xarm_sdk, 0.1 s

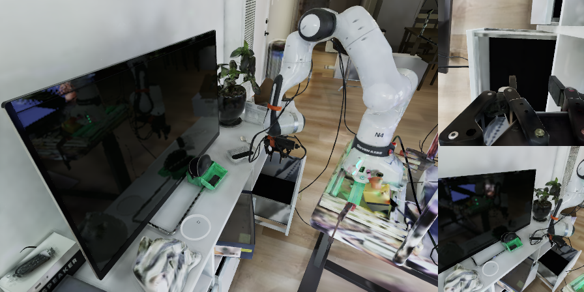R 374 -62 512, 0 2 -100, 97 25 0, 45. Camera 12 960 1301, 49 -67 -56, -81 -58 0
arm.set_servo_cartesian([373.7, -62.4, 511.7, 179.8, -0.9, 104.3])
arm.set_gripper_position(442)

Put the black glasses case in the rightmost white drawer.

arm.set_servo_cartesian([385.4, -8.6, 589.7, 180.5, -0.1, 104.6])
arm.set_gripper_position(610)
